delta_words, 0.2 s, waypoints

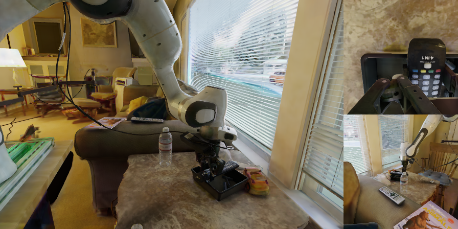R 151 417 588, 0 100 1, -54 -1 84, 49. Camera 483, 1 28 96, 100 -2 0

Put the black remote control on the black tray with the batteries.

R right 0 close 40
